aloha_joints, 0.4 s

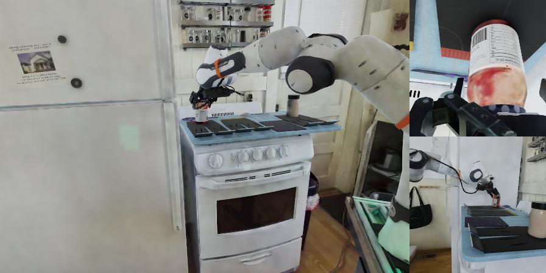R joints -3 47 -36 -64 23 138 6, 406 789 137, 37 43 -82, -75 66 1, 88. Camera -641 331 311, 88 37 -28, 38 -92 -4
[-0.055, 0.824, -0.635, -1.124, 0.405, 2.412, 0.103, 1.00]

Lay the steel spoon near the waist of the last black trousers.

[0.040, 0.599, -0.697, -1.296, 0.331, 2.333, 0.028, 1.00]
